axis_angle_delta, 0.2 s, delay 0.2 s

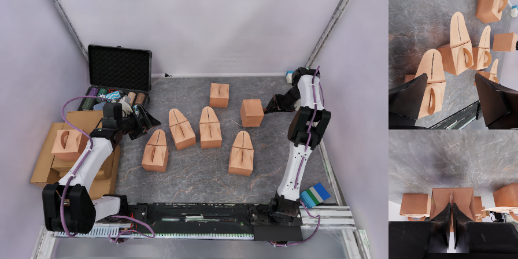R 450 -324 90, -4 34 -94, -100 -5 3, 4. L 321 199 168, 65 -44 -62, 11 -75 65, 84. Camera -139 -8 952, 50 3 -87, 2 -100 -2

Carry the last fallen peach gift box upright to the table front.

right position: 0.1 -0.2 0.2; rotation: -0.48 -0.78 0.40 0.6; gripper: 0.0
left rotation: -0.48 0.62 -0.62 0.1; gripper: 8.4
